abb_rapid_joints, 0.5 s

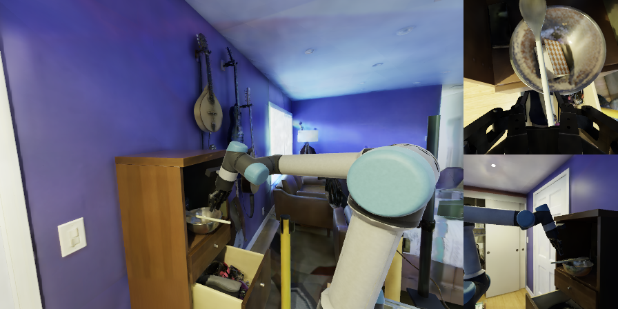R joints -205 -102 107 -118 -81 -14, 516 -52 368, 43 -2 -90, -14 -99 -5, 32. Camera 95 615 677, 44 -89 -10, -90 -44 -5
MoveAbsJ [-205.1,-102.1,106.8,-118.2,-80.9,-14.4], vmax, fine, tool0;
g_MoveTo 31.7;

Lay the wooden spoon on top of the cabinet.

MoveAbsJ [-205.6,-98.0,106.3,-125.8,-78.3,-20.8], vmax, fine, tool0;
